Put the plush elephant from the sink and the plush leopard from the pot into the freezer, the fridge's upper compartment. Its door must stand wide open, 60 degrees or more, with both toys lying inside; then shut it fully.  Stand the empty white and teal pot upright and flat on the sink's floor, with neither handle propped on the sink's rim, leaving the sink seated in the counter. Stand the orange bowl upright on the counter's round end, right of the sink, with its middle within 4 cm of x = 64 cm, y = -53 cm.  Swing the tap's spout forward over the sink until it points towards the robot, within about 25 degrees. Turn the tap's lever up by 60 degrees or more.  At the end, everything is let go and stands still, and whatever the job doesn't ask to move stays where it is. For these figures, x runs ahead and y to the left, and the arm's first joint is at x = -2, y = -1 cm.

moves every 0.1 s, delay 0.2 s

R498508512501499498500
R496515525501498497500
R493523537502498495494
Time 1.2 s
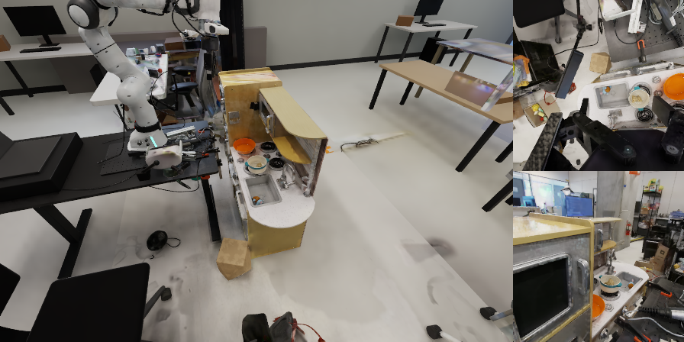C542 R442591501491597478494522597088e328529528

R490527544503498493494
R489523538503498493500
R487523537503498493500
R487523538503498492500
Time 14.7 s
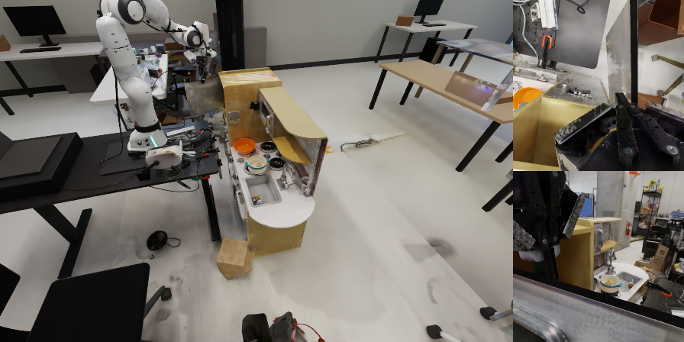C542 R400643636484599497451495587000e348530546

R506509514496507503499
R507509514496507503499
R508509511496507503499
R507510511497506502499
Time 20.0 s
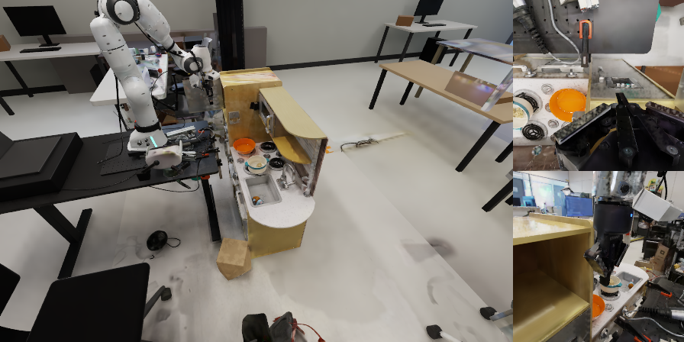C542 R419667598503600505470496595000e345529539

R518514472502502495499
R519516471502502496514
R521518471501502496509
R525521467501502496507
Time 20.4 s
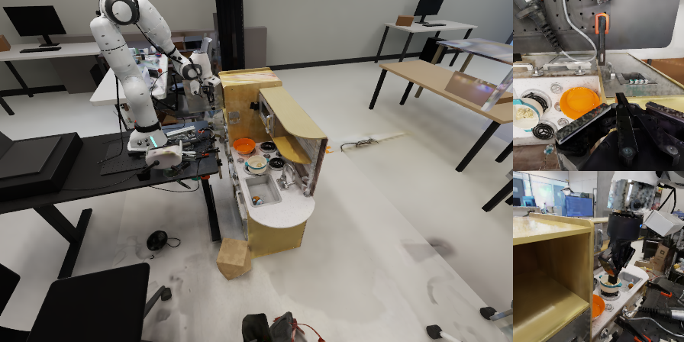C542 R422671590507600507474495596003e346529538

R522519474501501497500
R523520473500502497511
R525521471500502498512
R528522467499503498511
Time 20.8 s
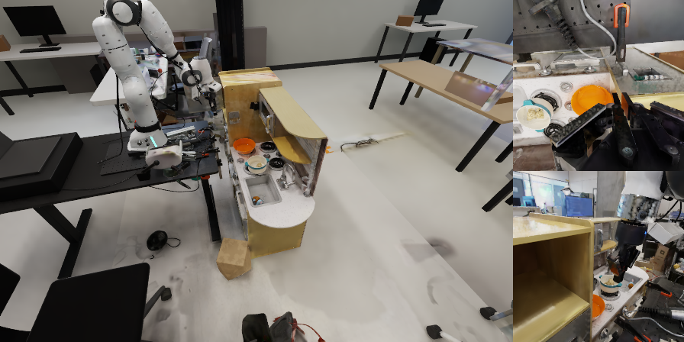C542 R427675580510599507478495597011e350529538

R525519473
R527520472499502498514
R530520471498502498514
R534521467498502498511
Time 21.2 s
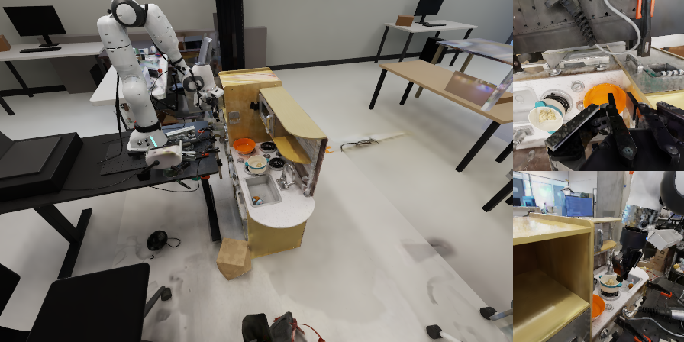C542 R431680571511599506482496598025e357530538

R531518473498502498500
R532520472498503499514
R533521470497503499514
R536523466497503498511
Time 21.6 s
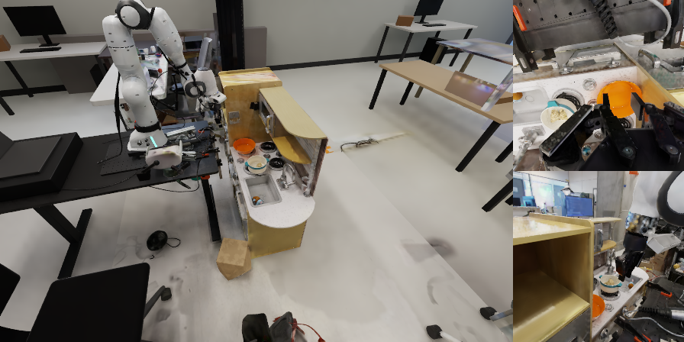C542 R437685561512599503486498599044e364532538

R532520472498502498500
R532522470497503499512
R533523468497503499512
R536524463496503498509
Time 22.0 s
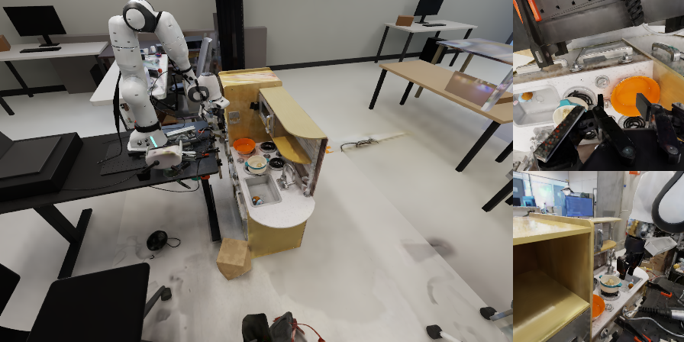C542 R443689553513599501490500600053e370535538

R532521469497502498500
R532522467496501499509
R533524465496501499509
R535525461495501499506
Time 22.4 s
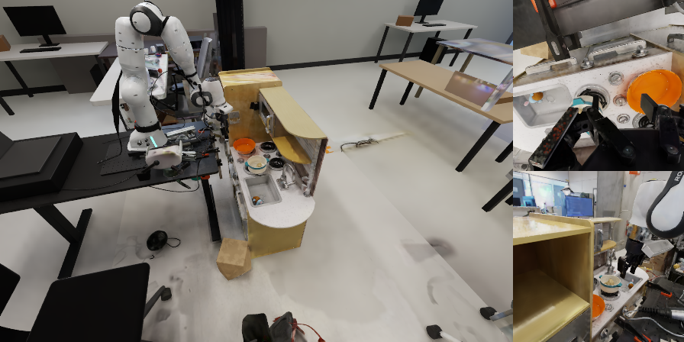C542 R448693544513599498495502600064e377538538

R531522467496501499500
R531524465495501499505
R532525464495501499505
R533526459494501499500
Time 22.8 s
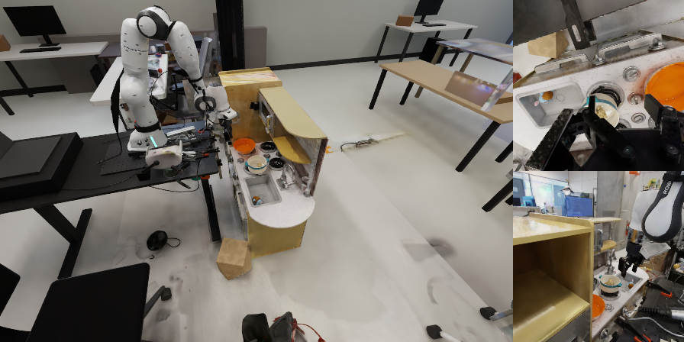C542 R454698535513599495499505600072e384542537

R529523465495500499500
R530524463495500500500
R530525462495500500500
R532527457494500500500
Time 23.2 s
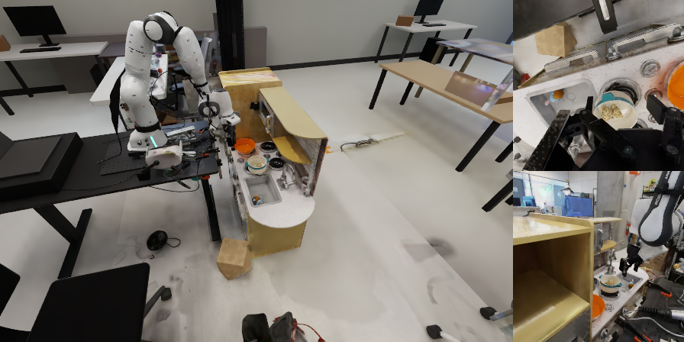C542 R460703524513599491504509600076e391548536

R528524464495499500500
R527526463494499501500
R528527461494500501500
R530528457493500501500
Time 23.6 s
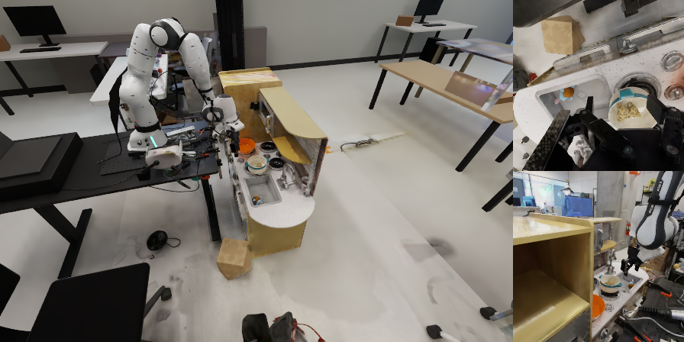C542 R465708516512598487506512599076e397552535

R526524463494500502500
R525526462494500502500
R526526460494500503500
R527528456494500503500
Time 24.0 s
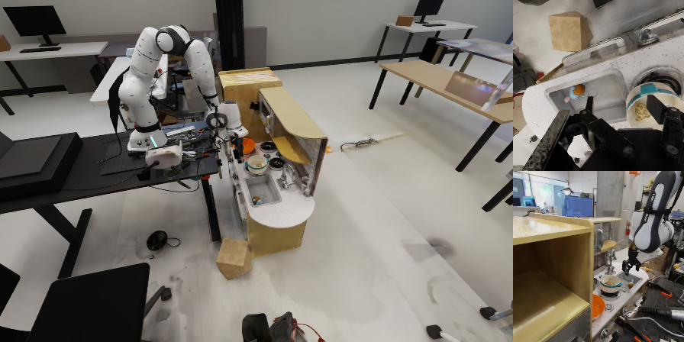C542 R472713505512598483510516598076e403559533

R524524463494499503500
R524526461494499503500
R524527460494500503500
R526528457494500503500
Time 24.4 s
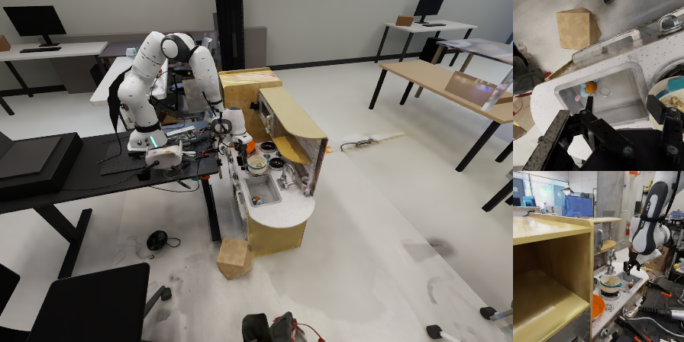C542 R476718497511597479512519597076e407565531

R523525464494500503500
R522524466494499503500
R520523470495499503500
R519521473495499503500
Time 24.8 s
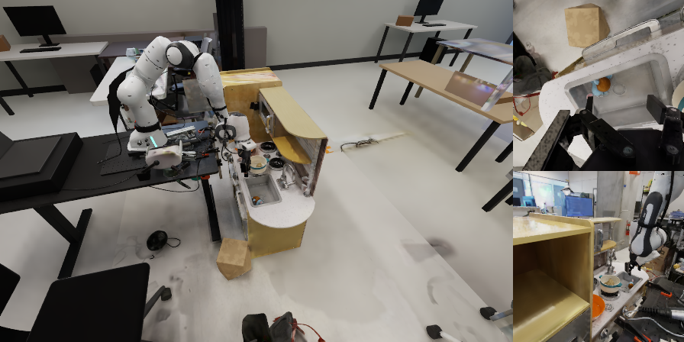C542 R481723486509596475514523596076e411572528

R517520475496499503500
R514517480496499503500
R512515482497499503500
R511514485497499502500
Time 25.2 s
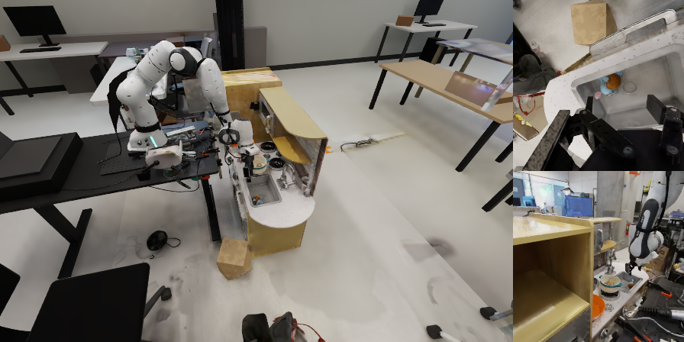C542 R484726481508596473515526595076e413577527

R510513485497499502500
R509513486497499502500
R509513486497499503500
R509513487497499503500
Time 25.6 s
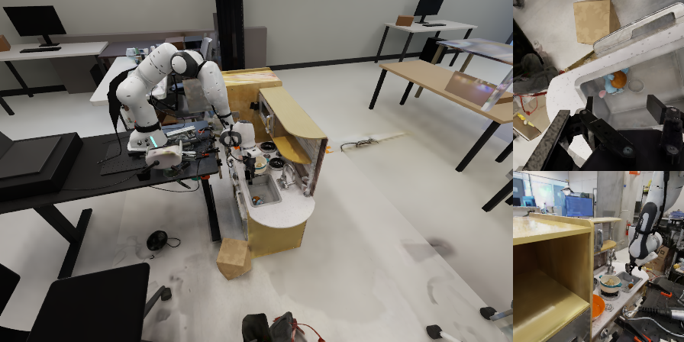C542 R486727478507596472516527595076e415580526

R508512488497499502500
R507511491498498502500
R505510493498498502500
R505509494
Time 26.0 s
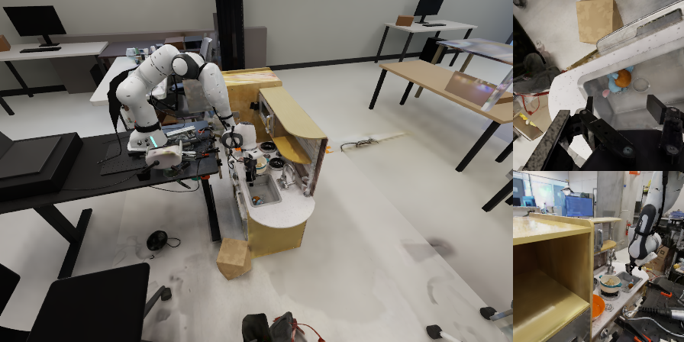C542 R487728476507595471516528595076e415581526

R504508495
R504508495
R504507496
R503506497
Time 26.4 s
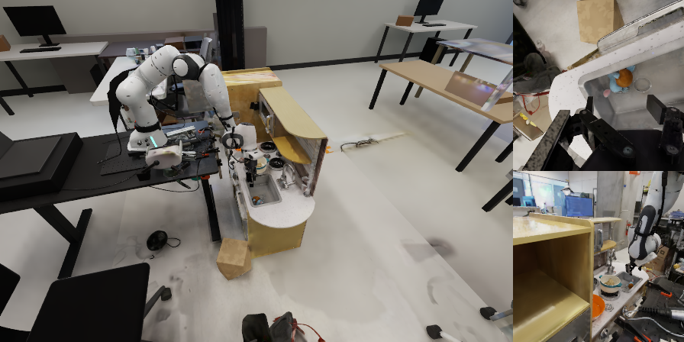C542 R488730475506595470515529595076e416583526

R502503499
hold
hold
R499498501
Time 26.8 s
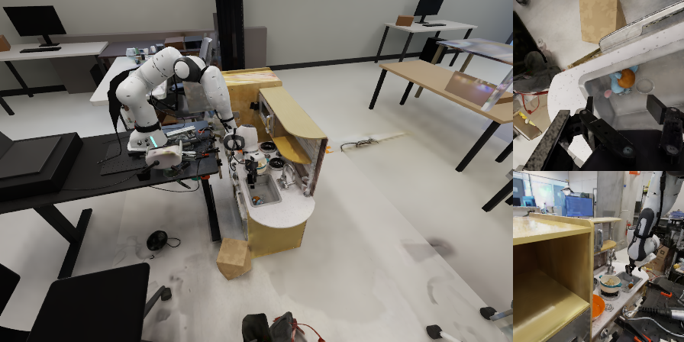C542 R489731474506595469514530594076e416585526

R499498501
R498498501
R498498501
R498499501
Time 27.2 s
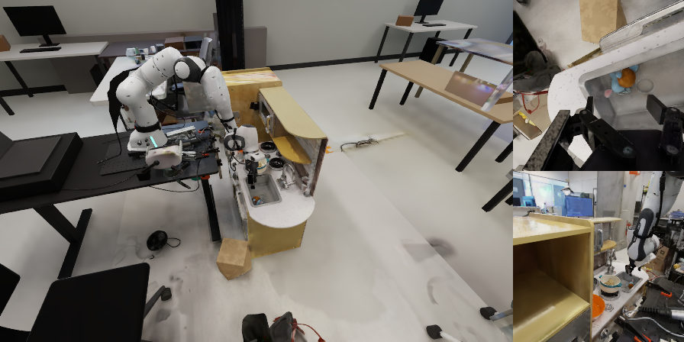C542 R489731474506595469514530594076e417585526

R498499501
R498499501
R498499501
R498499501
R498499501
R498499501
R498499501
R498499501
R499498501
R499498501
R500498501
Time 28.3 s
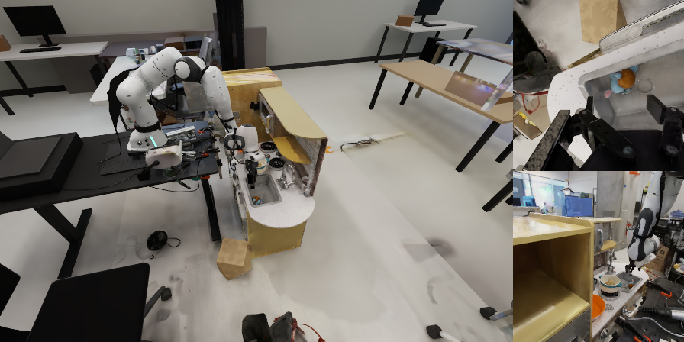C542 R489731475505595469514530594076e416585526

R500498500
hold
hold
hold
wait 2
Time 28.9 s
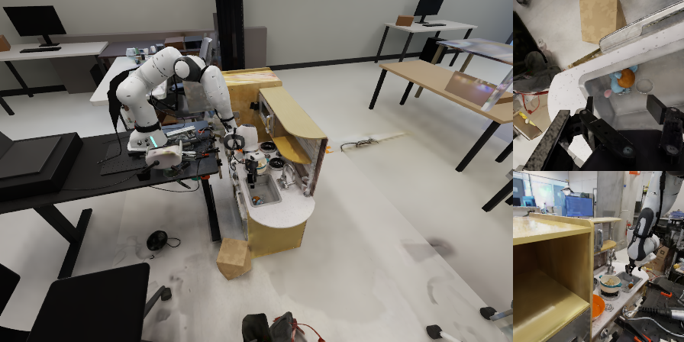C542 R488731475505595469514530594076e417586526

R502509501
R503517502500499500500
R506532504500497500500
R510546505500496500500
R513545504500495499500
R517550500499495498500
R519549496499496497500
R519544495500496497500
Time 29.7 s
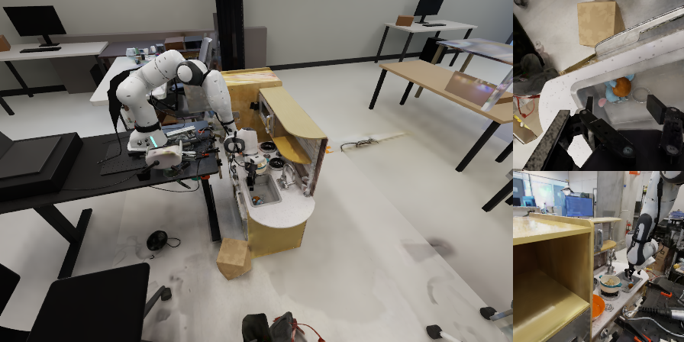C542 R487740477503595469511530595076e418591526

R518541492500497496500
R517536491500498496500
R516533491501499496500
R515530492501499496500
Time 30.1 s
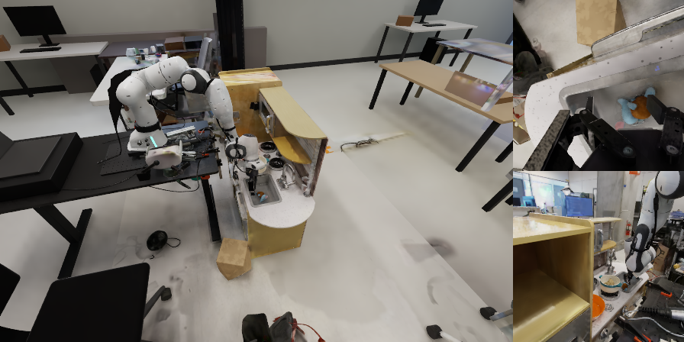C542 R488749475504595468508531595076e420600526

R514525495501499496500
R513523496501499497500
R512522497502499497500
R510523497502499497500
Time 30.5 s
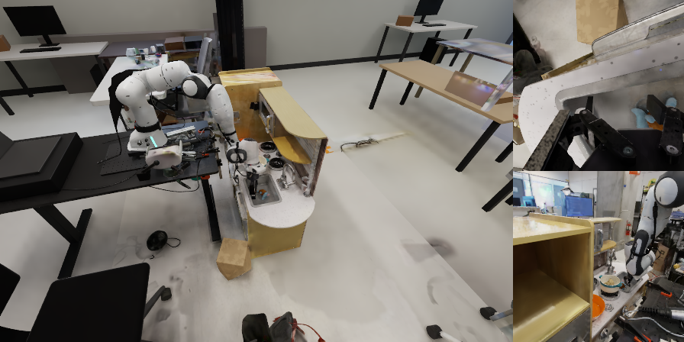C542 R490753474505595468508532594076e420605524

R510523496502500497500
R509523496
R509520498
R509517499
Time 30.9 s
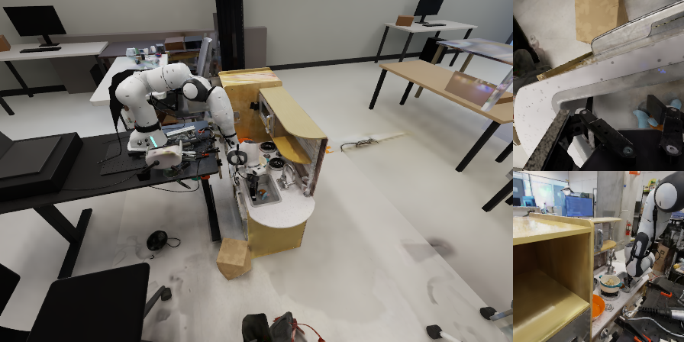C542 R490756472505595468509531595076e420608523

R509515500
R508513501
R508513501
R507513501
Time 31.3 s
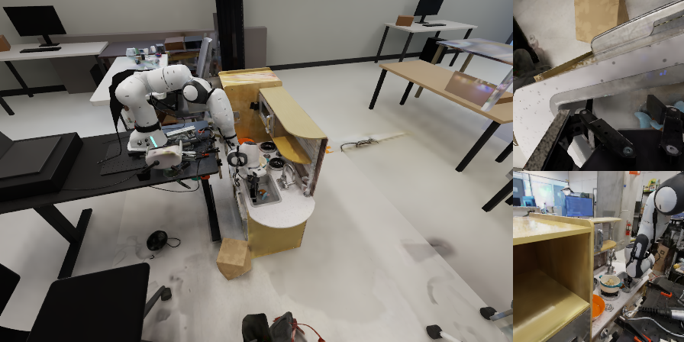C542 R491757472505595468509531595076e420610522

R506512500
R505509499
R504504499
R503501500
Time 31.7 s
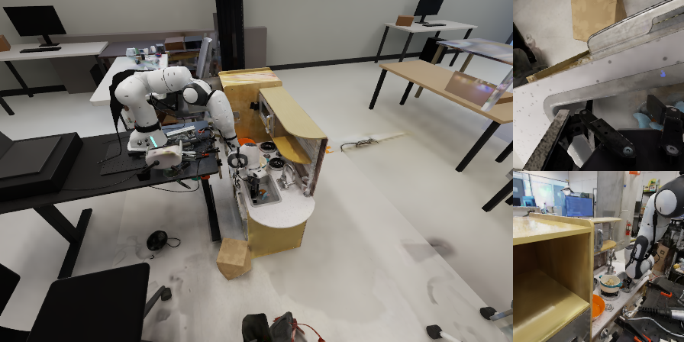C542 R492760472506595469510530595076e420612521

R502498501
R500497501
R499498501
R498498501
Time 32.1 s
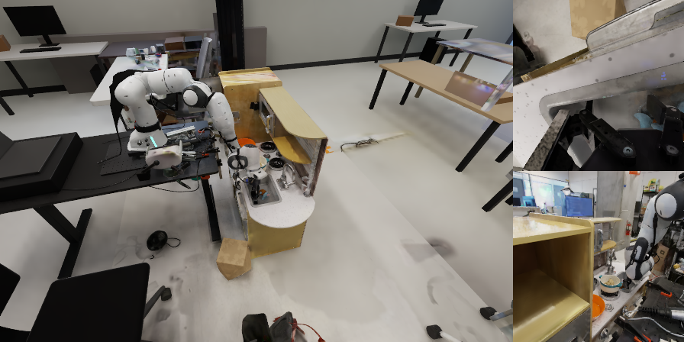C542 R493761472508595470509530595076e420614521

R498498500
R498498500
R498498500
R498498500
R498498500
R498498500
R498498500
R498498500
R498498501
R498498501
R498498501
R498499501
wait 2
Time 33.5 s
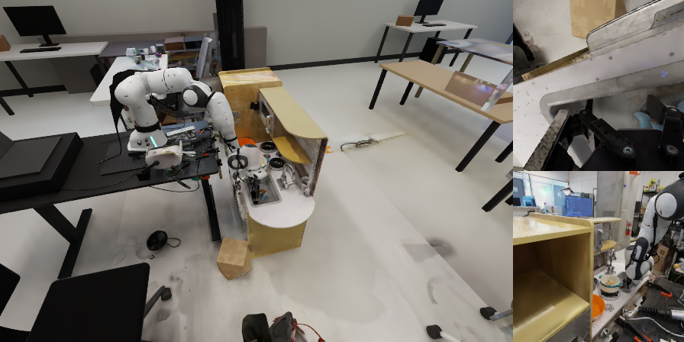C542 R493760472507595470509530595076e420613521

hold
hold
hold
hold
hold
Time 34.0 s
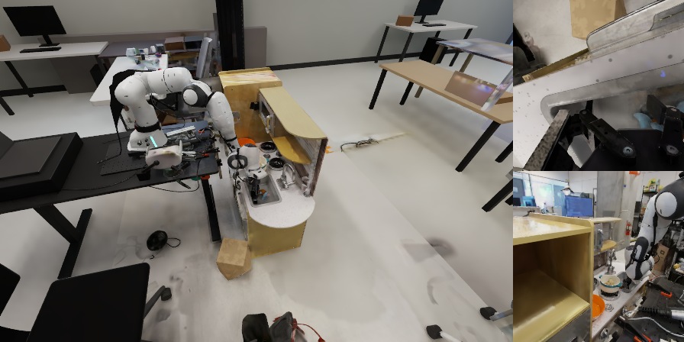C542 R492760472507595470509530595076e420613521

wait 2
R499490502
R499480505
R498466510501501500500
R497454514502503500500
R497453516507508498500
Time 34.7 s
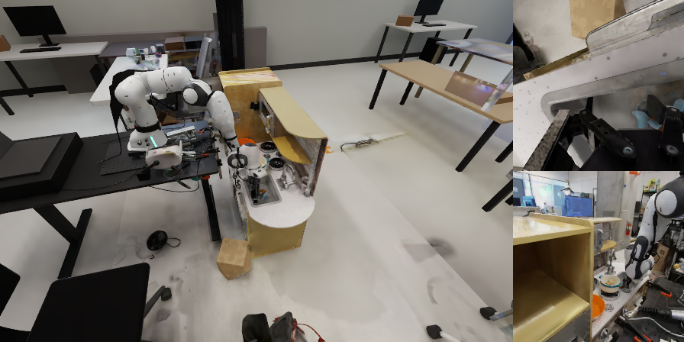C542 R493757474508595470509529595076e420609522

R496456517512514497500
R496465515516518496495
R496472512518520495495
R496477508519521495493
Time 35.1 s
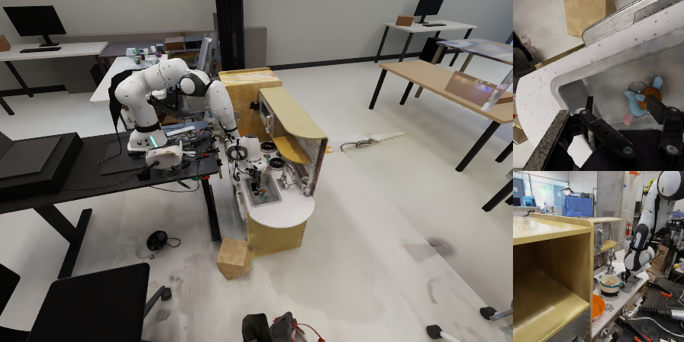C542 R494745479509597477518521596074e419598520

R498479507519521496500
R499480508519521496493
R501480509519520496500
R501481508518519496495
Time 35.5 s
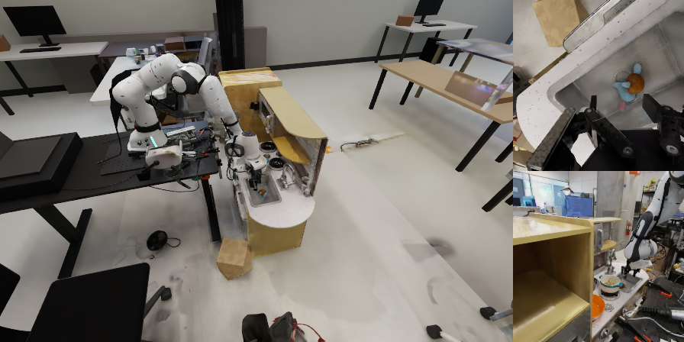C542 R495738482513599492538502592067e415590511

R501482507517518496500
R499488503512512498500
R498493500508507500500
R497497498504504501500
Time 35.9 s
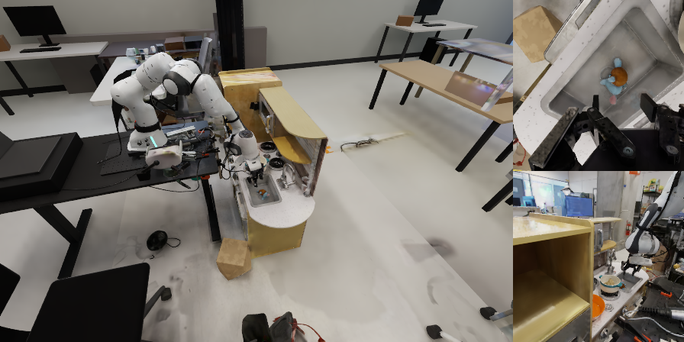C542 R496733485518598506553485584061e412586503

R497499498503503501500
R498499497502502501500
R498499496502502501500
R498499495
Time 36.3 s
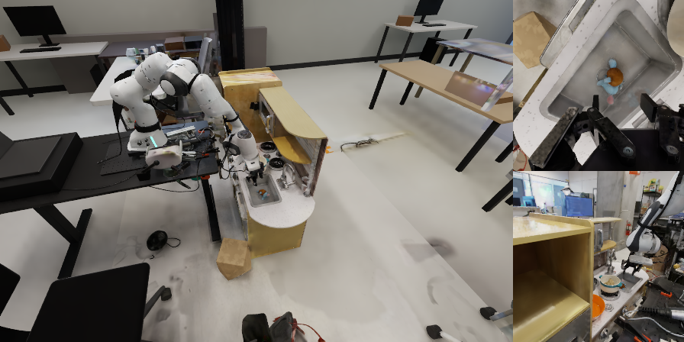C542 R496733486519598508555483582061e410585501

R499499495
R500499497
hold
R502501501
